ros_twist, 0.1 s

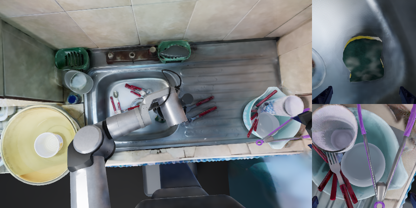R 230 -415 353, 14 -31 -94, -91 -42 0, 102. L 319 31 88, -6 1 -100, -51 -86 2, 76. Camera 331 70 871, 5 0 -100, -7 -100 0

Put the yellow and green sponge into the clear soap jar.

right_twist: {linear: {x: 0.000, y: 0.000, z: 0.000}, angular: {x: 0.00, y: 0.00, z: 0.00}}
right_gripper: {position: 0.103}
left_twist: {linear: {x: 0.003, y: 0.018, z: -0.034}, angular: {x: 0.05, y: 0.09, z: 0.04}}
left_gripper: {position: 0.076}
